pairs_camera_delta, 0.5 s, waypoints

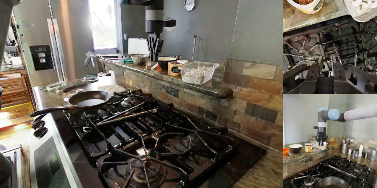R 58 -168 765, 1 94 35, 35 32 -88, 19. Camera 392, -1 -94 -35

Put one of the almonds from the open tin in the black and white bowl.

position x=+115 y=-49 z=+81 rotation rx=-0.1 ry=+14.6 rz=+5.8
